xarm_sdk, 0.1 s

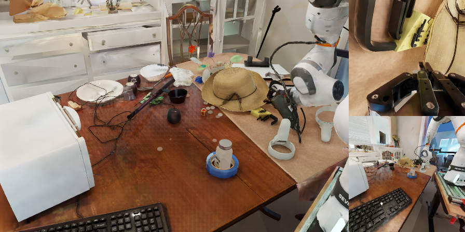R 456 -442 47, 79 -27 -55, 61 20 77, 6. Camera 4 642 694, 57 -61 -55, -73 -68 0
arm.set_servo_cartesian([456.0, -441.6, 47.2, 125.8, 18.9, 84.3])
arm.set_gripper_position(58)

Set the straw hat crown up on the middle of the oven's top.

arm.set_servo_cartesian([457.4, -439.1, 57.7, 125.1, 18.1, 84.5])
arm.set_gripper_position(1)
